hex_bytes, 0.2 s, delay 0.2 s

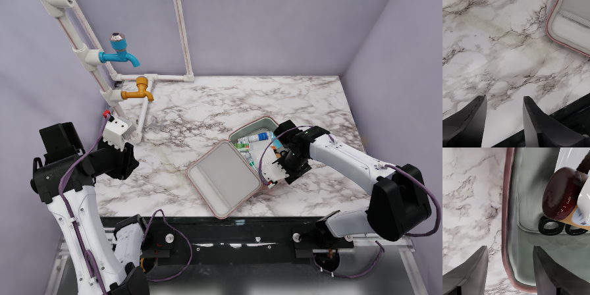R 268 769 341, 0 100 1, -56 -1 83, 40. L -257 588 288, 37 65 67, 88 0 -48, 32. Camera 852, 0 87 49, 100 0 0

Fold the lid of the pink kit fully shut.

9038066AF6FD8058795AD800800800800800800A6A
